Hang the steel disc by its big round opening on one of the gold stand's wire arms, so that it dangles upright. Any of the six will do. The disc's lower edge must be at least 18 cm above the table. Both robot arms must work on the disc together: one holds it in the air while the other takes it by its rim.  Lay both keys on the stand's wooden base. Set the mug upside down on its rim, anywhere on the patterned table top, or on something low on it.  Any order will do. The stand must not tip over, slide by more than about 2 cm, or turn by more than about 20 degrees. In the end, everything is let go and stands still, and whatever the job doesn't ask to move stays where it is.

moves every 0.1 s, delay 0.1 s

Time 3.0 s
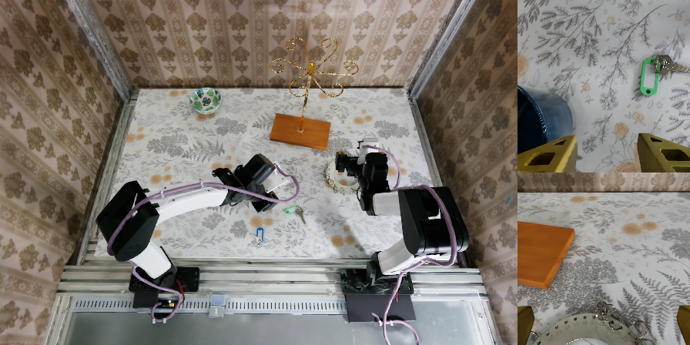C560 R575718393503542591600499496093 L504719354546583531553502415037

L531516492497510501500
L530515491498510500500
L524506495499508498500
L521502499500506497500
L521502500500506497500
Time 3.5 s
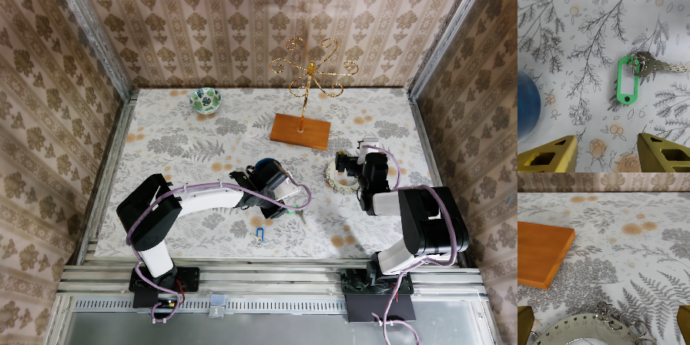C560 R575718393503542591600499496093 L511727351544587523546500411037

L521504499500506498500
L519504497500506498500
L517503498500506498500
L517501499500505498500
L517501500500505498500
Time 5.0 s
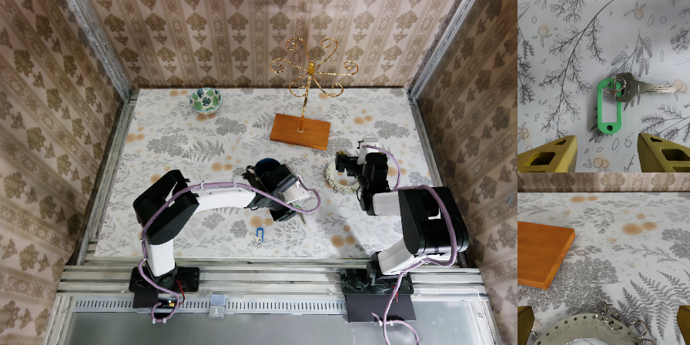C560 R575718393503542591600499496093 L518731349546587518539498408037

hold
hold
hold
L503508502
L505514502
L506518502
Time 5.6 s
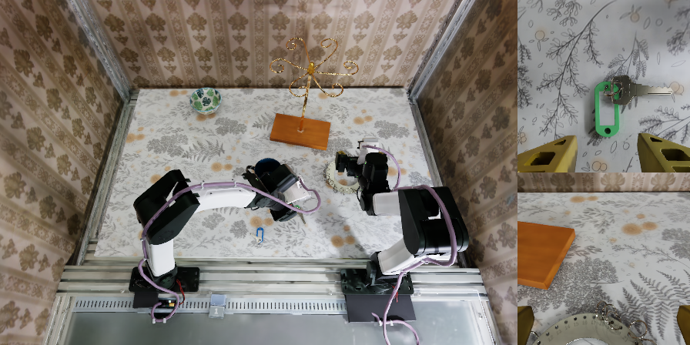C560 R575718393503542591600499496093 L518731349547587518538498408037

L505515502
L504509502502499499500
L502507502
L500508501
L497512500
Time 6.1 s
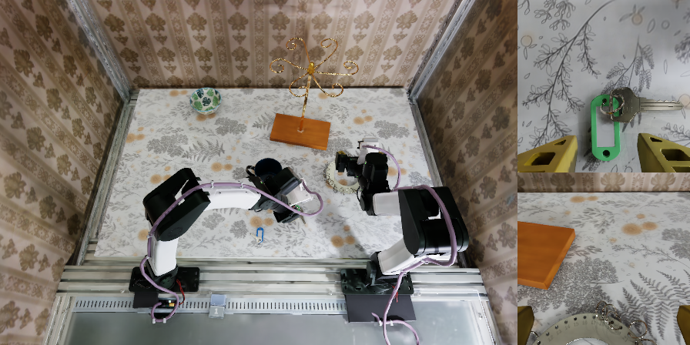C560 R575718393503542591600499496093 L521735350548586518538498407037

L494516499
L493518498499498503500
L492516497499498503500
L491513497499498503500
L491510497499498503500
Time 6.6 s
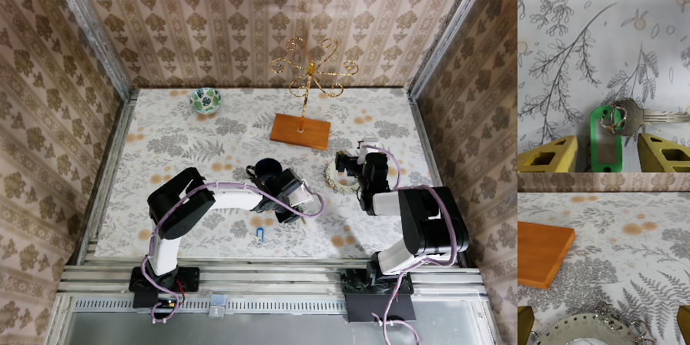C560 R575718393503542591600499496093 L523738351549585519537499407037

L490510497499498503500
L490510496499498503500
L490510496499498503500
L491508497499498503500
L492506498499499503500
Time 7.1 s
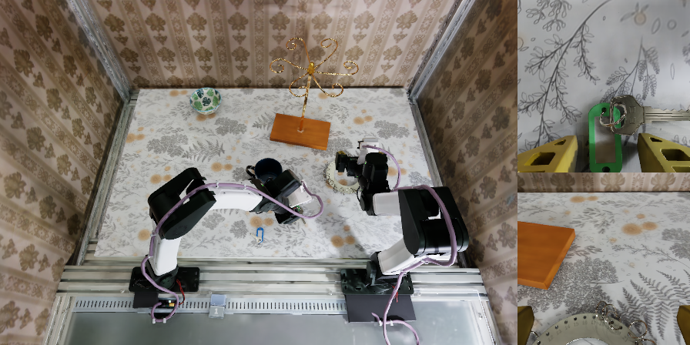C560 R575718393503542591600499496093 L522739350549585519537499407037

L492506498499499503500
L493506498499499503500
L493506497499499503479
L493506497499499503479
L492506497499499503489
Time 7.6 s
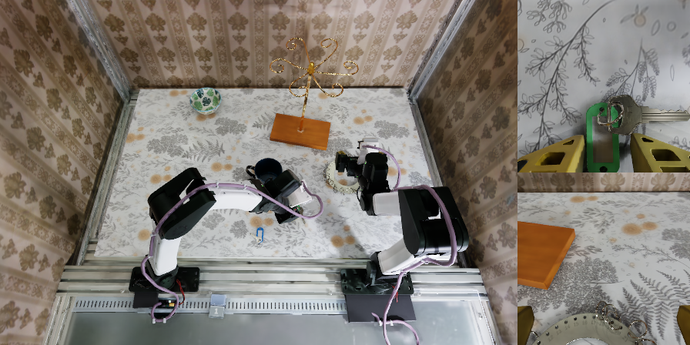C560 R575718393503542591600499496093 L522739351550585519537499407021

L492506497498499503495
L492506497498499503495
L492506497498499503495
L492491497498499503505
L492476497498499503500
L492459497498499503500
L494441498
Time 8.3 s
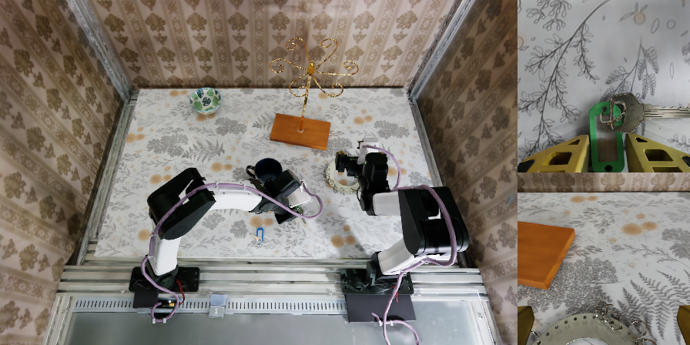C560 R575718393503542591600499496093 L521738350548586518537498407021

L499429501
L501425503502499498500
L498445501
L495466499
L494481498
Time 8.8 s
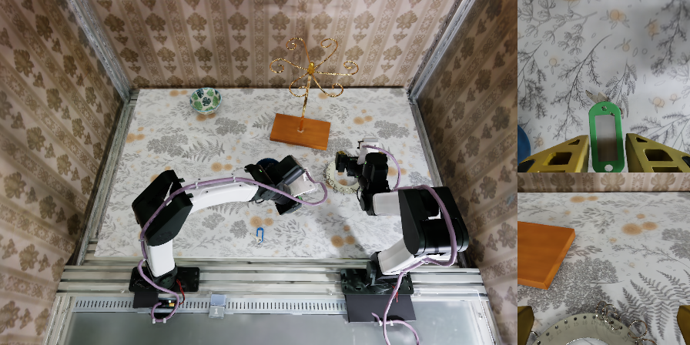C560 R575718393503542591600499496093 L521721350547586517537498407021

L496483499
L499481501
L502480502502499497500
L504481503503499496500
L503488503502499497500
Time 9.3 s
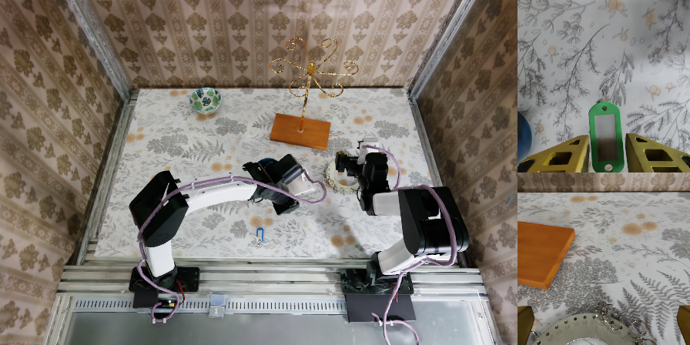C560 R575718393503542591600499496093 L520717349546587517538498408021

L501496502
L500502501
L500503500
L500503500
L500503500
L500503500
L500502500
L501502500
L501502500
L500502500
L500502500
L500502500
L500502500
L501502500
L500502500
L500502500
hold
R488498491499500501460 L497497514501497499500
R476496482498500501460 L493492528501494497500
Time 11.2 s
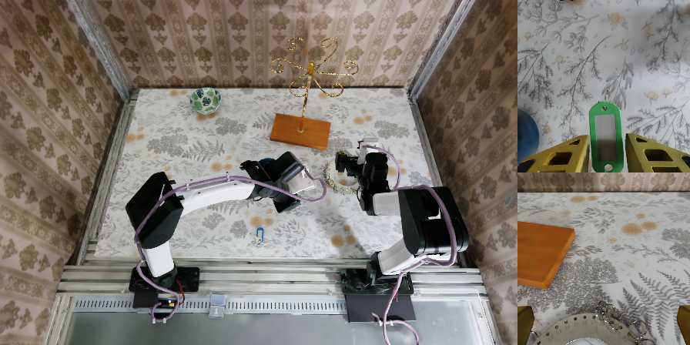C560 R575718393503542591600499497084 L520716350547586518539498408021

R470495476498500502461 L491489535502493496500
R471493473497501503482 L490487545503491495500
R476496472495504504490 L491488547503491495500
R475500469493504505500 L493489547504491494500
R484502475494505504500 L496492537503494495500
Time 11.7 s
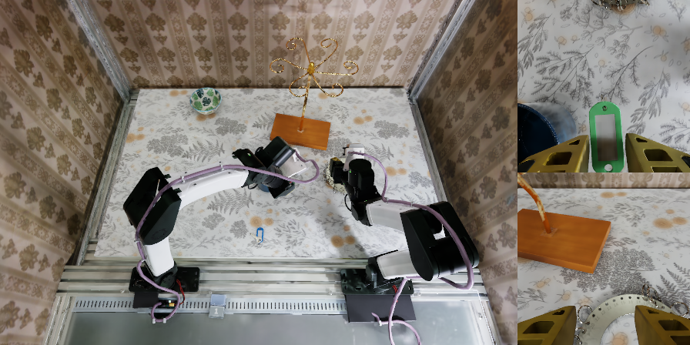C560 R560715385496543590600502504037 L516713363547584526549499413021

R486506475492505504500 L496494537503494495500
R484507473490505504500 L496494541504494494500
R476506469490503505500 L495494548505493493500
R483502476492504504500 L496494540504494494500
R484501479492505504500 L497495540504494493500
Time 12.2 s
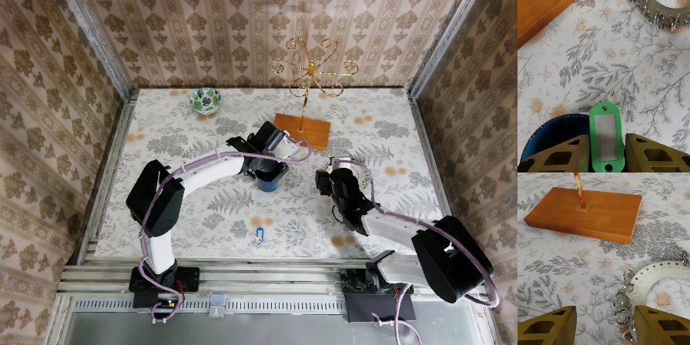C560 R546718373489553584599509507036 L511712379546582535560500420021

R481498480491505505500 L498495541505494493500
R472494477491504506500 L496496548505493492500
R479490484494504506500 L497496541504494493500
R481493483493506505500 L497497541505494493500
R480496481491506504500 L497498542505494493500
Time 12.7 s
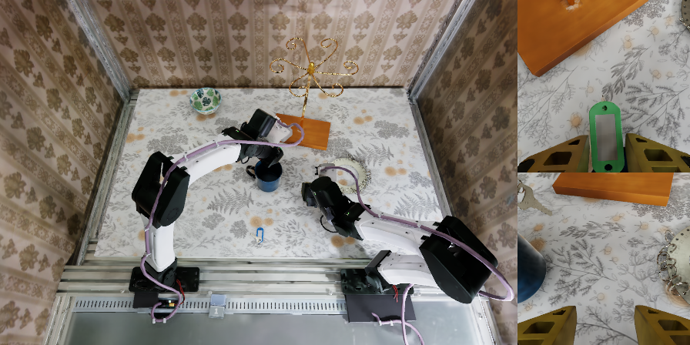C560 R536721364486563577599515507036 L507713392546578542567501426021

R472496477490505504500 L496500548506492492500
R479497483492505503500 L496500541505493493500
R482502482491506500500 L497503540505493493500
R482505480490506498500 L499504541505494493500
R473504476489505498500 L499507546506493493500
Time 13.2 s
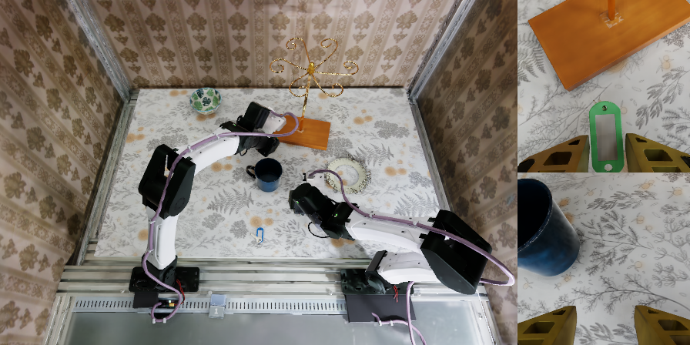C560 R524722355482571568598520506036 L505716405545575549574500433021

R481501482492505498500 L498506539505494494500
R483502482492506496500 L503505535504496495500
R483505480492506494500 L510503532504498496500
R476507475491505493500 L516503535505498496500
R484504481493505494500 L511505527504499497500
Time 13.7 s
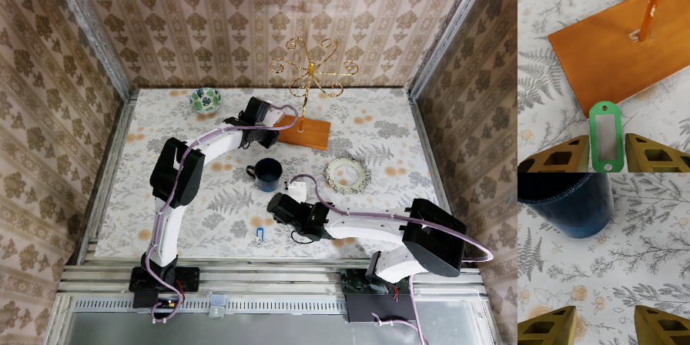C560 R512725347482579559598519504036 L506720415544572553577499436021

R486505482494506492500 L510509523502499497500
R485507481494506489500 L510511521502499498500
R477510476493505487500 L512511524502499498500
R486507481495504489500 L509510519
R492507483495505488500 L510512518
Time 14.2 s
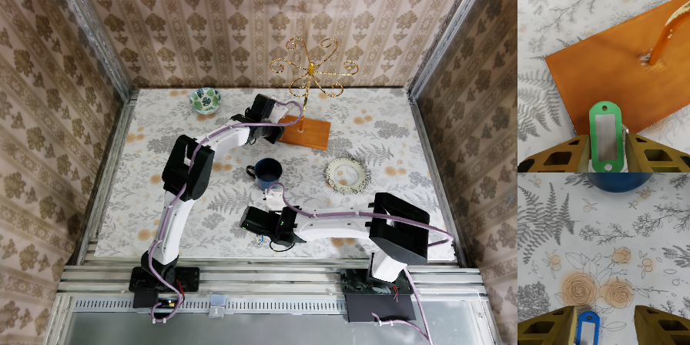C560 R498729338488585551599513502036 L511724423545571554577499437021

R497507485495505488500 L510513517
R494508484495504487500 L511515518
R497507484496503488500 L508516514
R505504489497503490500 L506517511
R510501493498502492500 L504515509
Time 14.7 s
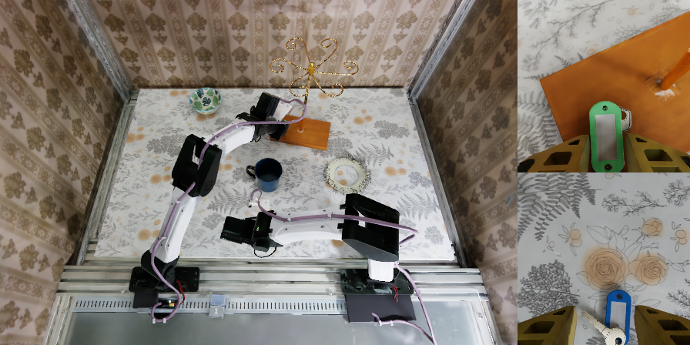C560 R492732334495588547600506499036 L515727429546569556578499437021

R512499496499502493500 L503513509
R510499497499501494500 L503513507
R509499497499501494500 L503514507
R509499497499501494500 L502515506
R508499498499501495500 L503515505
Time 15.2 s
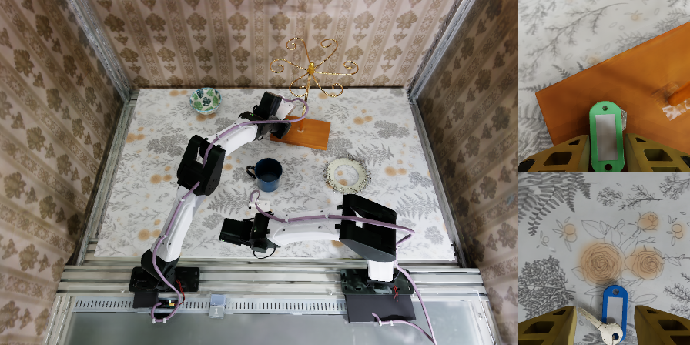C560 R494732333498589546600503498036 L517730432546568556578499437021

R506500498499501496500 L501514503
R506501499500500497500 L500512502
R503501499 L499510500
L499510500
L499510500
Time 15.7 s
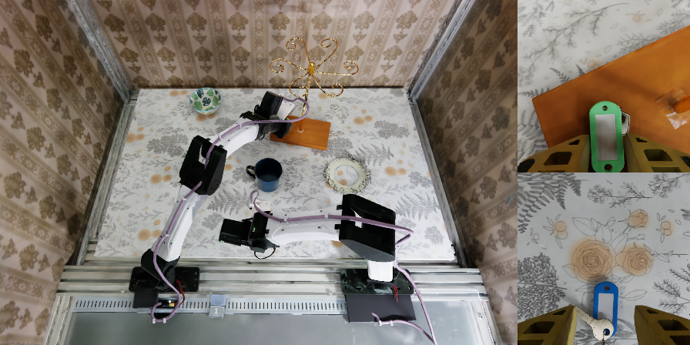C560 R495732332502589546600500497036 L518731433546569556578499437021

L499510500498500501520
L499510499498500501520
L498508499498500501513
L499503500
hold
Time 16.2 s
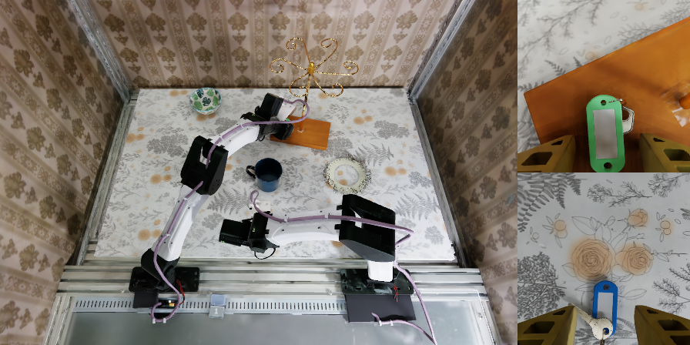C560 R495732332502589546600500497036 L517733433546570555578499437039

hold
hold
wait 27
R501507502500502499500
R501513504500503499500
R501517505500504499500
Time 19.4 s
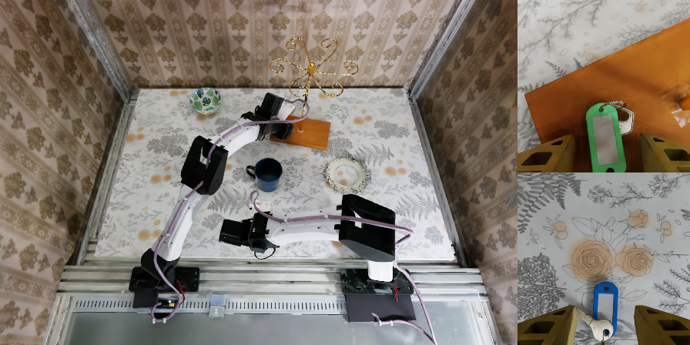C560 R495732332502589546600499497036 L517733433546570555578499437039

R501517505500505500500
R500511504500504501500
R499509504500504501500
R500508504500503501500
R501510504500503501500
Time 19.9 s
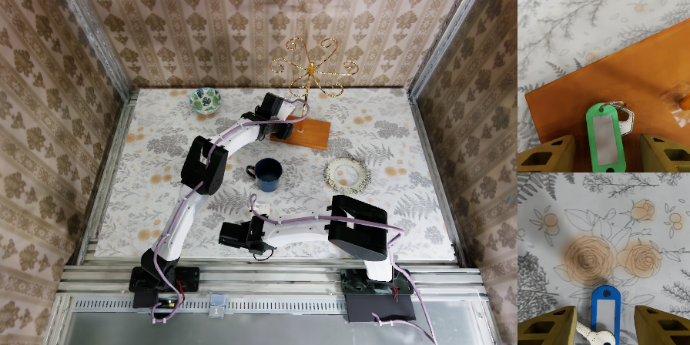C560 R495738332504589546600498496036 L517733433546570555578499437039

R501511504500503501500
R501511504500503500500
R501509504500503500500
R501506504
R502504503
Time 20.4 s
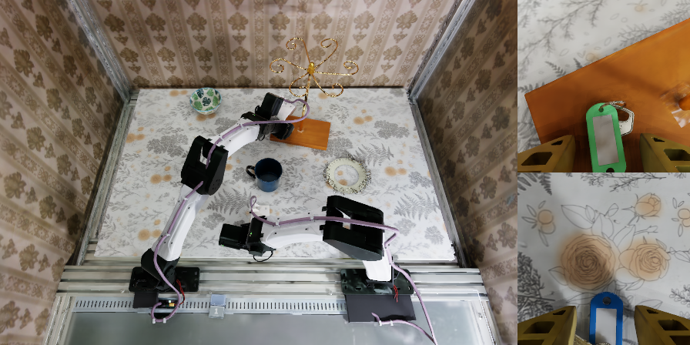C560 R495740333503588547600499495036 L517733433546570555578499437040

R502504503
R502504503
R502504503
R502504503
R502504502
R502504502
R502504501
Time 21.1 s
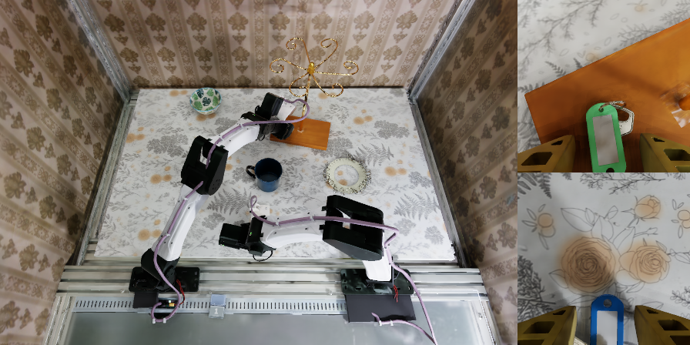C560 R495740333503588547600499494036 L517733433546570555578499437040

R502504501
R502504501499501500479
R502504501499501500479
R501504500498501500489
R501504497
R501504498498500499495
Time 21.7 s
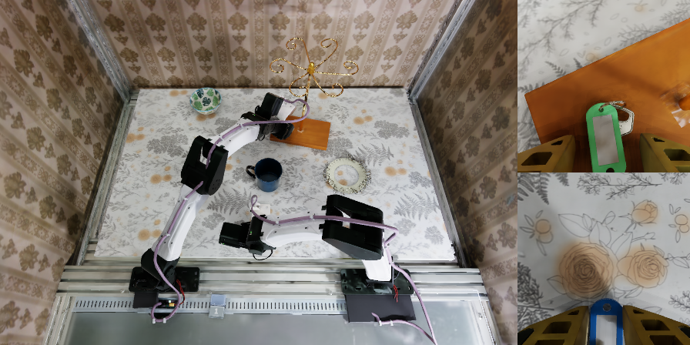C560 R495740334504588548600499493020 L517733433546570555578499437040

R501504498498500499495
R501491498498500500506
R501478497
R501463497
R501447497
R497437496
R497432496499499503500
R501447495
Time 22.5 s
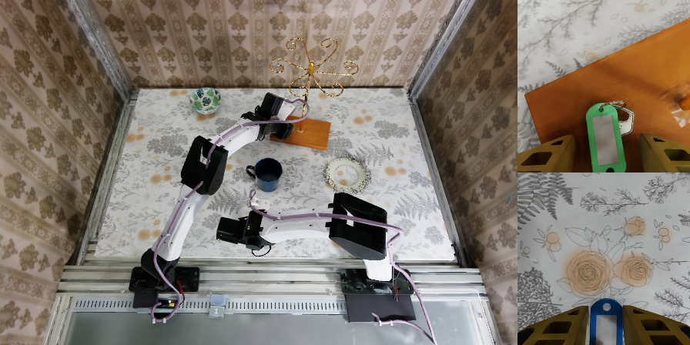C560 R495732335506588547600498492020 L517733433546570555578499437040

R505464494
R507476493
R504478494
R501478495
R500478495499499503500
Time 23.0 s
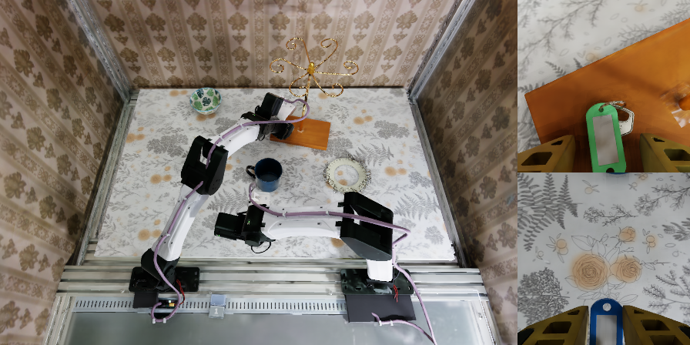C560 R496726335507588547600496492020 L517733433546570555578499437040

R498479496499499503500
R497484496499499503500
R498493496
R500501497
R500503498
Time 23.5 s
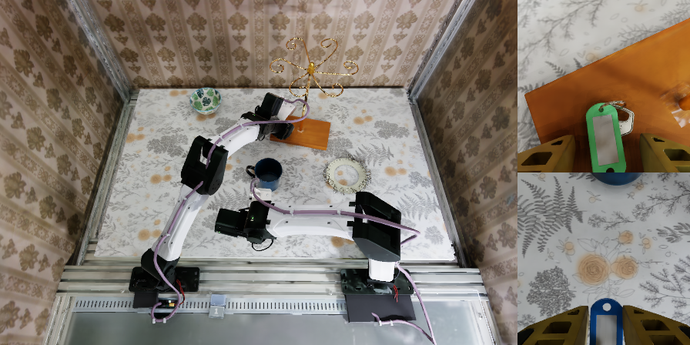C560 R495720334505588546600499492020 L517733433546570555578499437040

R500503499
R499502500
R499502500
R499502500
R499502500
R499502500
R499502500
R499502500
R499502500
R499502500
R499502500
R500502500
hold
R499502500
R507501513502500502500
R515500525503500503500
R520500532504499504500
